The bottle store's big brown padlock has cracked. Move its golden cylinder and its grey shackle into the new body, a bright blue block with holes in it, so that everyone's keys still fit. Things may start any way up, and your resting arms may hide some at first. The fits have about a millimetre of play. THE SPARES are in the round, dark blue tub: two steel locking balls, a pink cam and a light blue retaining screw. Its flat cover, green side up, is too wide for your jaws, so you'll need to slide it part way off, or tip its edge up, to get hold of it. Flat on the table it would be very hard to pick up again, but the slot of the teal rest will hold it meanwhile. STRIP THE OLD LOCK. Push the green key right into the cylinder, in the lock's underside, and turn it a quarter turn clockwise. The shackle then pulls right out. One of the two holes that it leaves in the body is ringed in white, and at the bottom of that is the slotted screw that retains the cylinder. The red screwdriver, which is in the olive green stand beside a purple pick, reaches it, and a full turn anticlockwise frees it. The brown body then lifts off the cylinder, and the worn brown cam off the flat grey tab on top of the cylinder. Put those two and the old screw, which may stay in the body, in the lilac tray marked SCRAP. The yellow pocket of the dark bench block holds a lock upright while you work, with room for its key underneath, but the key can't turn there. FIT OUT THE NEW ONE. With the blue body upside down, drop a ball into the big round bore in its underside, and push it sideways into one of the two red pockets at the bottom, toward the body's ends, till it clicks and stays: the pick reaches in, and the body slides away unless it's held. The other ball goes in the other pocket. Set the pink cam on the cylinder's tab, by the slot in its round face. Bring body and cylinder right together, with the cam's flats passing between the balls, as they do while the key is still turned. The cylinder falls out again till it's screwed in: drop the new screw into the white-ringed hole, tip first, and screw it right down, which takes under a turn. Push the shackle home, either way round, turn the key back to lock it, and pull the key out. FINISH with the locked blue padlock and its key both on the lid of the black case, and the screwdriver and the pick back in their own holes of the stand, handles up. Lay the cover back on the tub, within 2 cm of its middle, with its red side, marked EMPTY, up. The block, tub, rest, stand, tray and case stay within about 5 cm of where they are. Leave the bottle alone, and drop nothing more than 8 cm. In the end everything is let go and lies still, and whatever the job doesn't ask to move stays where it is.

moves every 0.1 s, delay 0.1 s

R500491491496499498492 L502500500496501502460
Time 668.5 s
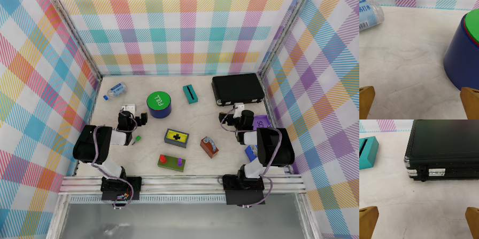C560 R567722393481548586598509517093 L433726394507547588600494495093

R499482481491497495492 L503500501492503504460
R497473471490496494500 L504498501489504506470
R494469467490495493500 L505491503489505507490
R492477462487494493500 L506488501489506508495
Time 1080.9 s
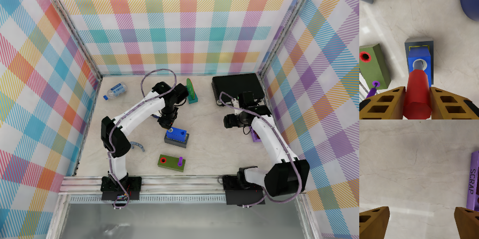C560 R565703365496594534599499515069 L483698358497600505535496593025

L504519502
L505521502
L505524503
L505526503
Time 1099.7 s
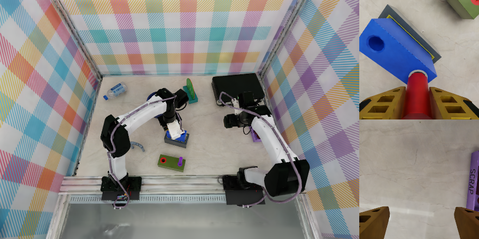C560 R565703365496594534599499515069 L484709355496600499411496455024

L498505499
L498505499
L499505499
L499505499
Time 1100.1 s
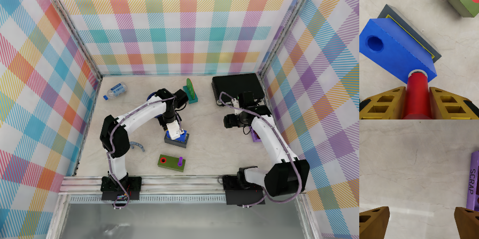C560 R565703365496594534599499515069 L484709355496600500410497456024

L499505499500491501490
L499505499500481501490
L499504499500481501490
L499505499500484501490
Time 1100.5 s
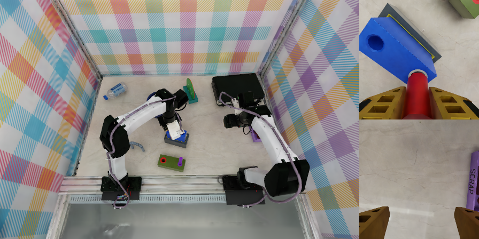C560 R565703365496594534599499515069 L484709355496600500413497451024

L499505499499488501490
L499504499499490501490
L499505499499491501490
L499505499499492501490
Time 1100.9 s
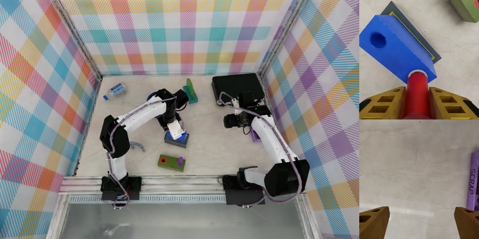C560 R565703365496594534599499515069 L484709355496600500414497448024

L499505499499492501490
L499504499499493501490
L499504499499494501490
L499504499499494501490
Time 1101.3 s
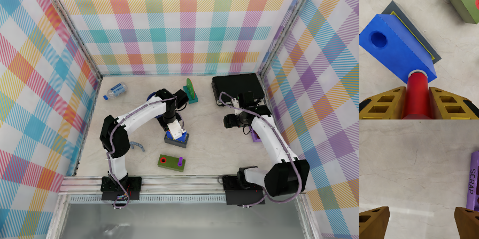C560 R565703365496594534599499515069 L484709355496600500415497447024

L499504499499494501490
L499505499499494501490
L499504499499495501490
L499504499499496501490
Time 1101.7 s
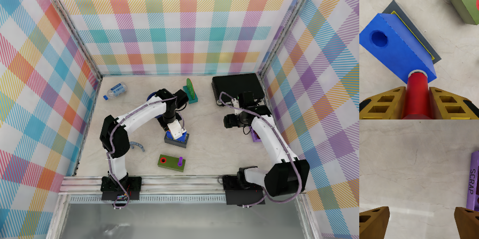C560 R565703365496594534599499515069 L484709355496600500417497445024

L499491499499497501490
L498478499499497501490
L499461499501497499490
L500445498503497497490
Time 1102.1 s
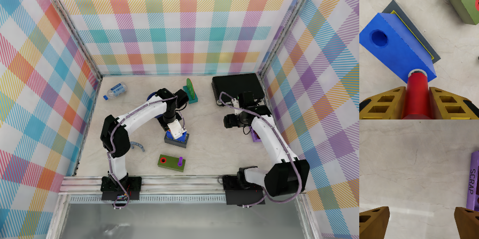C560 R565703365496594534599499515069 L484707355495600499417496445024

L505436488507500492490
L511435480510502487490
L504449467507502489490
L494457458505500490490
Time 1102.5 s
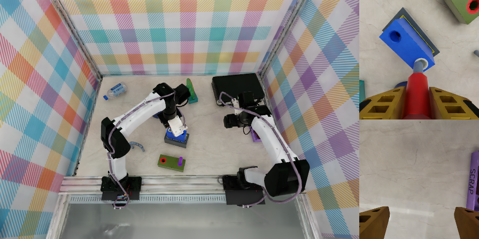C560 R565703365496594534599499515069 L487695351500600505414503449024

L485468456502497493490
L480488456498495497490
L481500459497494500490
L482507462496493500490
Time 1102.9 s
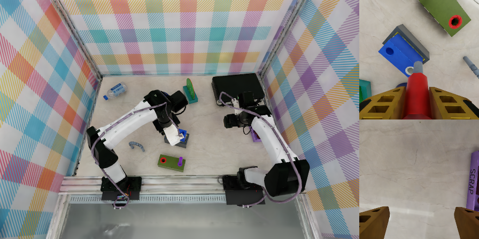C560 R565703365496594534599499515069 L482692338500600505414502450024

L487511467498492499490
L491513471500491496490
L495515474501490495490
L497516478501490495490
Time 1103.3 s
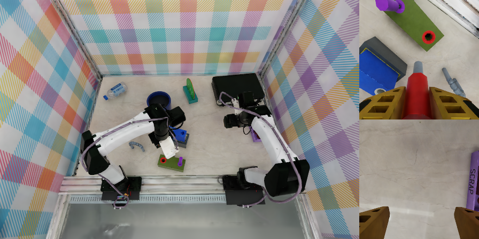C560 R565703365496594534599499515069 L476701326492600499415493447024

L500515483501490494490
L501512486502491494490
L503508489502492493490
L506500493502493492490
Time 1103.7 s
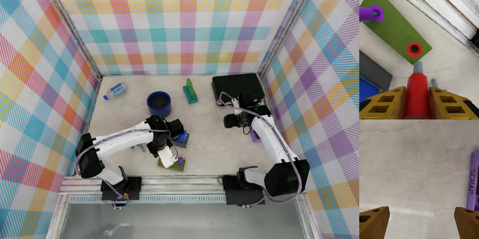C560 R565703365496594534599499515069 L473710320489599497418489443024

L507498497502494492490
L508498499502495492490
L508499499502496492490
L508498499502497492490
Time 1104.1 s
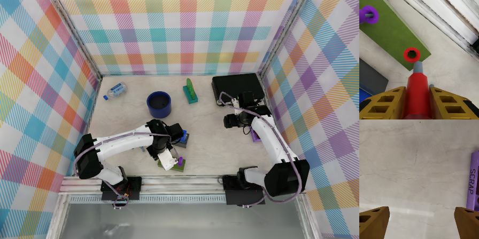C560 R565703365496594534599499515069 L472714319489599497420490441024

L508497500502497492490
L508496500502497492490
L508496500502497492490
L508494500502497493490
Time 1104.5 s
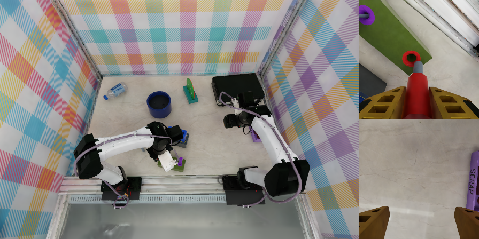C560 R565703365496594534599499515069 L472717319490599498420491441024

L509494500501497493490
L509494500501497494490
L509494501501497494490
L509494501501497494490
L509494500501497494490
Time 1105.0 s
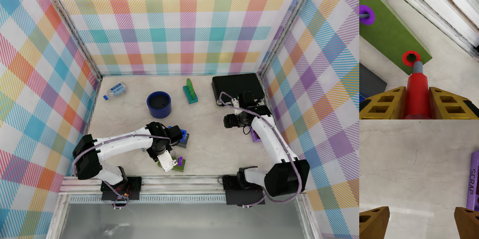C560 R565703365496594534599499515069 L472717319491600498420491441024

L509494500501498494490
L507494500500498495490
L503494498499499496490
L501495498
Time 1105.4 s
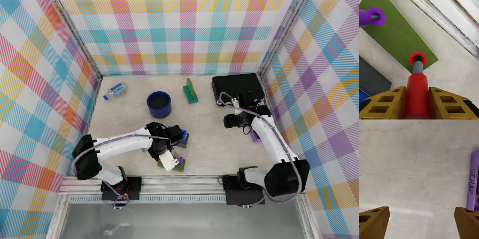C560 R565703365496594534599499515069 L475716320495600500421496439024

L500496498
L499498499
hold
L498499500
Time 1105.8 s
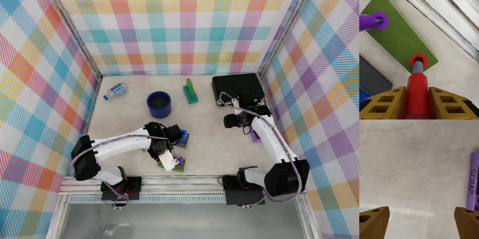C560 R565703365496594534599499515069 L475716319497600499421497439024

hold
hold
hold
hold
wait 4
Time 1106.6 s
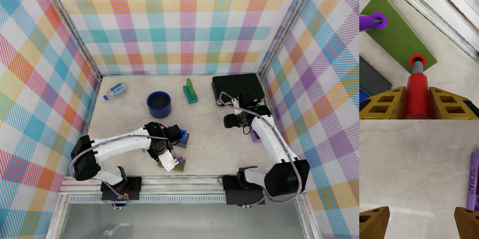C560 R565703365496594534599499515069 L475716319497600498421496439024

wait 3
L501501501502500501490
L501503501504500502490
L501503501504500502490
L500502502504500502490
L500503502503500502490
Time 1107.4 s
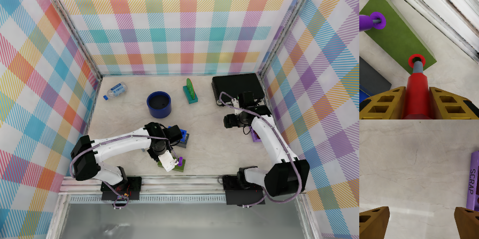C560 R565703365496594534599499515069 L475716319496600499421496439024

L500503502503499502490
L500502502503499501490
L500502502
L500502502
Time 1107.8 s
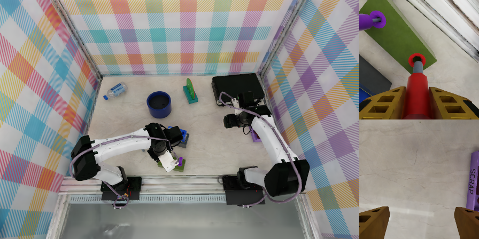C560 R565703365496594534599499515069 L474716319495600501421497439024

L500503501
L501503500
L501503500
L500502499
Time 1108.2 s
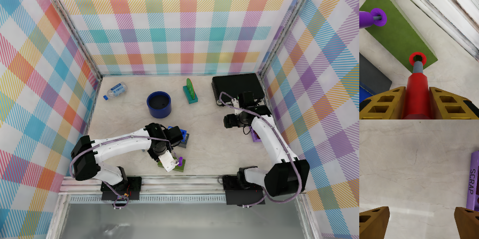C560 R565703365496594534599499515069 L475716319495600502421497438024

L500502499
hold
hold
hold
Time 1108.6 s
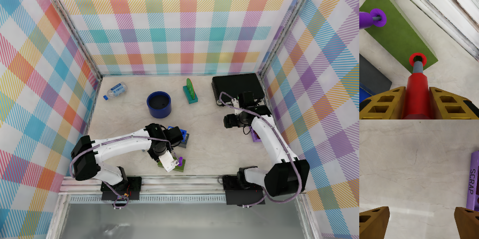C560 R565703365496594534599499515069 L475716319495600502421497438024

L500504500
L500508499
L500513500
L501515500
L501513501
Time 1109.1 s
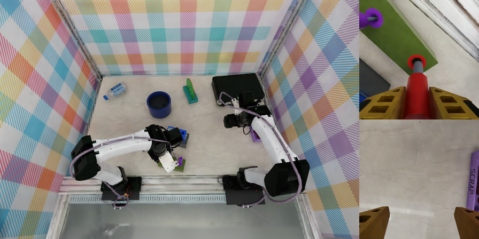C560 R565703365496594534599499515069 L474719319495600502421497439024

L501512501
L500511501
L500511501
L500511501
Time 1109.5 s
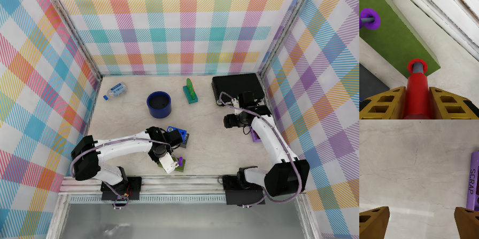C560 R565703365496594534599499515069 L474722319496600502421498439024

L500512501
L500510501
L500508501
L500505501
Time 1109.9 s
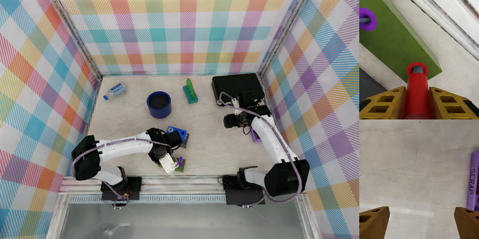C560 R565703365496594534599499515069 L474724319496600503421499439024

L500504501
L500504501
L500504501
L500503500
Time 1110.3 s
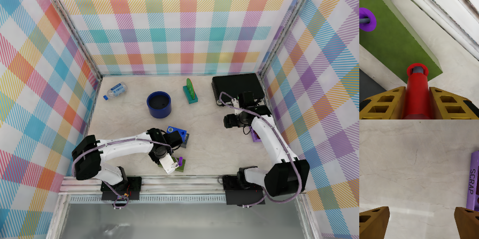C560 R565703365496594534599499515069 L475725319496600502421498439024

L500501500
hold
hold
L500500500500500501514
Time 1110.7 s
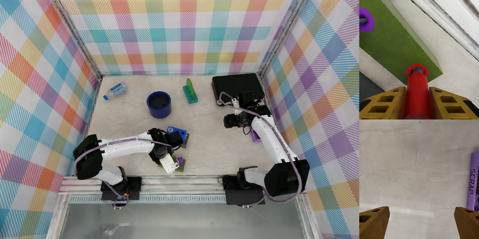C560 R565703365496594534599499515069 L475726319495600502421497439024

L500500500500500501514
L500500500500500501511
L500499500
hold
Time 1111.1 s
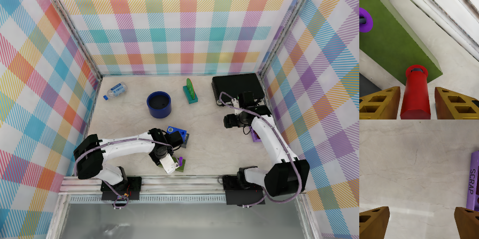C560 R565703365496594534599499515069 L474726319495600502421497439037

hold
L500484500
L500470500
L496456504499497498500
L489450507497495497500
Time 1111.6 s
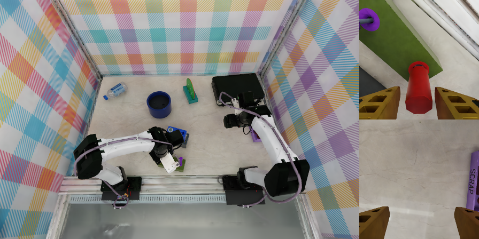C560 R565703365496594534599499515069 L476720320496600502421498439037

L474458513494490496500
L464467517492486494500
L468478511491489494500
L470484508491491493500
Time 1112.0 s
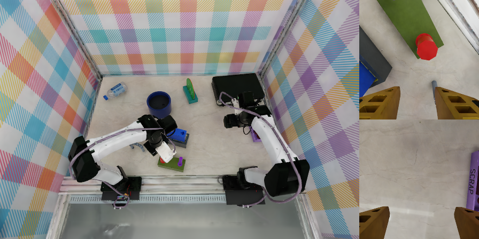C560 R565703365496594534599499515069 L468711328498600499434498425037

L471487509491491490500
L475488509492491490500
L472489508493491489500
L471491506493491488500
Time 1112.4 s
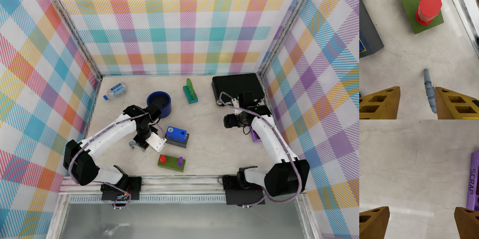C560 R565703365496594534599499515069 L458709334504600493445496416037

L474492504494492488500
L472494502494491487500
L471496499494491486500
L475497496494492488500
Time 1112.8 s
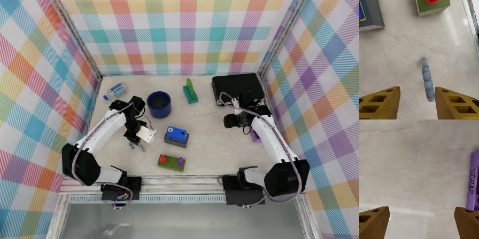C560 R565703365496594534599499515069 L447708340514598490460497408037

L478500492495493488500
L484502490496495488500
L485503490497494488500
L488502491498495489500
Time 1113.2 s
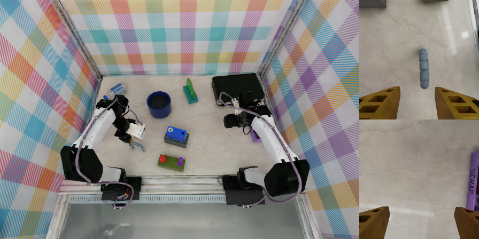C560 R565703365496594534599499515069 L438710341522597489472495404037

L497499491499499490500
L504502491500501492500
L508504491500502493500
L508506492500501493500
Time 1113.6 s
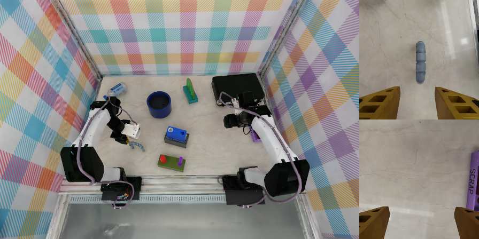C560 R565703365496594534599499515069 L435711339526596487474494404037

L507506496502500493500
L507506498503500494500
L506506498503500494500
L506504499503500494500
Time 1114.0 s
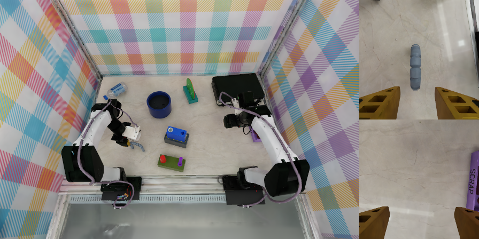C560 R565703365496594534599499515069 L436715338527595486474493404037

L506501500503500494500
L506499500503500494500
L506498499503500495500
L505498498502500495500
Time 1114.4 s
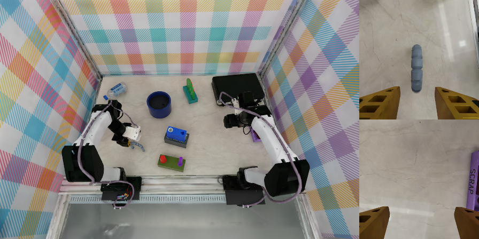C560 R565703365496594534599499515069 L436715339527595487474494403037

L505498497502500495500
L505497497502500495500
L505497498502500496500
L503497499502500497500
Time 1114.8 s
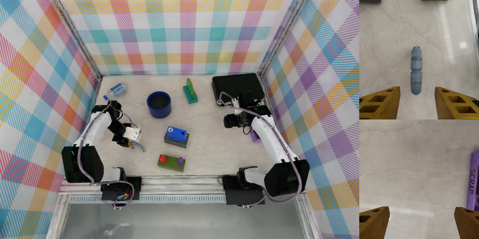C560 R565703365496594534599499515069 L437715338530595488475496403037

L502499499
hold
hold
hold
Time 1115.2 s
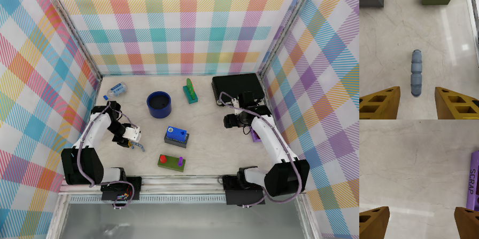C560 R565703365496594534599499515069 L438715338532594489475497403037

hold
L500508501500501500527
L500514501501501500527
L500518502501501500514
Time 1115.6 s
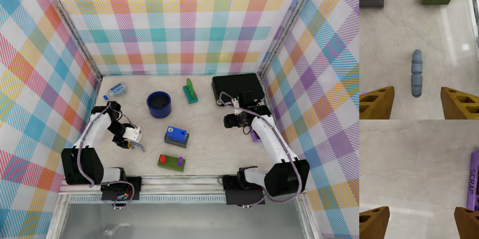C560 R565703365496594534599499515069 L438717338532594489474497403063

L500513503
L501510505
L502510504
L503511502
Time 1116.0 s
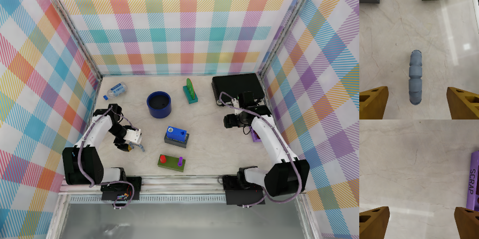C560 R565703365496594534599499515069 L438720338532594490474499404063

L504511501
L504510502
L505510502
L505509501
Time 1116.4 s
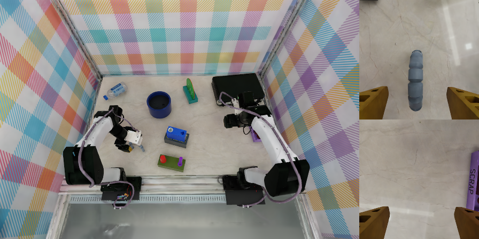C560 R565703365496594534599499515069 L438723338532594491473500404063

L504507501
L503505500
L503504500
L503504499497499501500
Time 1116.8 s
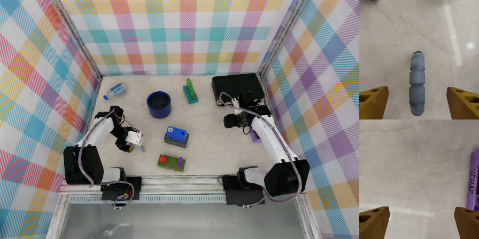C560 R565703365496594534599499515069 L438724339532594492473501404063

L503503499497499501500
L503503499497499501500
L501503499
L500502500
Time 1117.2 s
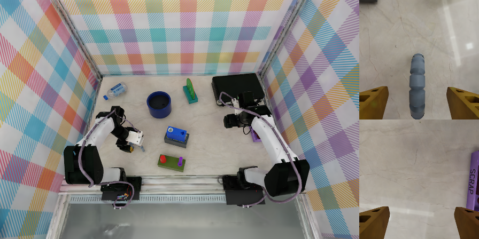C560 R565703365496594534599499515069 L439724338532594490473499404063

hold
hold
hold
hold
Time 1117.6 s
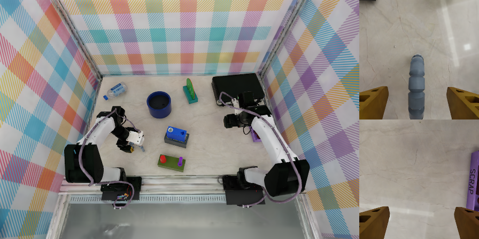C560 R565703365496594534599499515069 L439725338532594489474498403063

hold
L499500501501500500460
L499500501501500500460
L499500501501500500460
L499500501500500500476
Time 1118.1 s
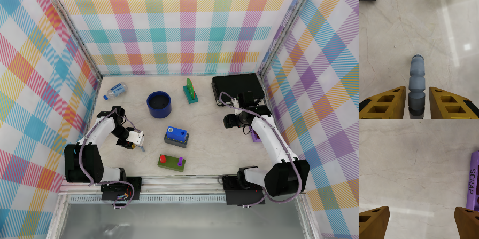C560 R565703365496594534599499515069 L439725338532594490474498403015

L499500501500500500486
L499500500500500500486
L499500500500500500486
L500486500
L500472500
L509455503499502500490
L519445503498503500490
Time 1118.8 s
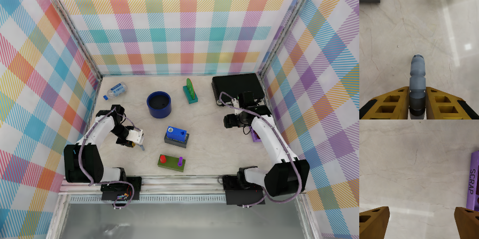C560 R565703365496594534599499515069 L439719341532594492474500403015

L534445501495504500490
L542450499491504500490
L548457499490501501490
L550459501490499501490
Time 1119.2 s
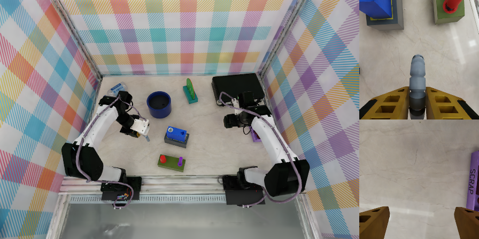C560 R565703365496594534599499515069 L453702346531595490464502407015

L546465499492497501490
L540471499493496501490
L535476498494495501490
L523483496494495501490
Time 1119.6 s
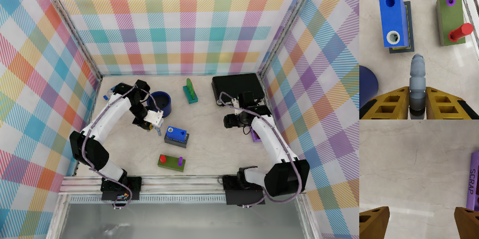C560 R565703365496594534599499515069 L468693349531594487463499407015

L525484498496495501490
L529484498496496501490
L538482501498497501490
L527487501498497501490
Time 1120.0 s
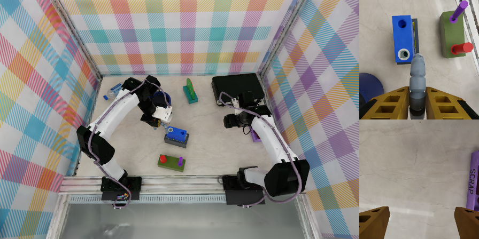C560 R565703365496594534599499515069 L479688350531594486464498407015

L525492501498495501490
L524495501499495502490
L528496502500496501490
L527497502500497501490
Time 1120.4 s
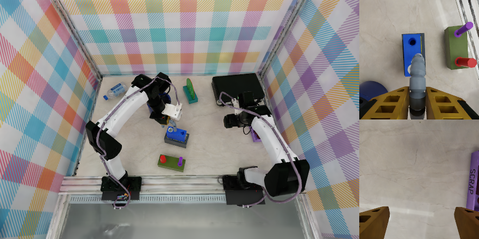C560 R565703365496594534599499515069 L488686351531594486466498406015

L519497504500496501490
L512501504501496501490
L506505502501497501490
L504508501
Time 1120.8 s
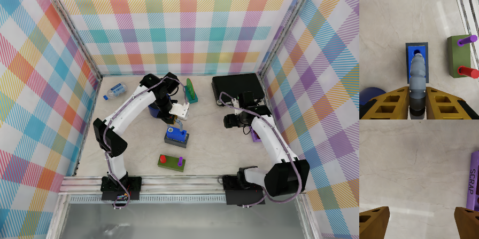C560 R565703365496594534599499515069 L493687352531594487468497405015

L504510502
L505510502
L506508503
L506508503
